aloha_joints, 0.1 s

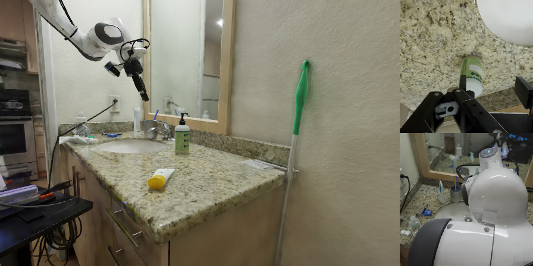R joints -22 -11 -3 -133 -23 136 47, 473 -275 238, 14 -35 -93, 86 51 -7, 63. Camera -269 -847 228, 91 38 -15, 39 -92 3
[-0.387, -0.192, -0.055, -2.322, -0.401, 2.378, 0.814, 0.72]

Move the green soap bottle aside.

[-0.426, -0.077, -0.050, -2.212, -0.494, 2.403, 0.997, 0.71]
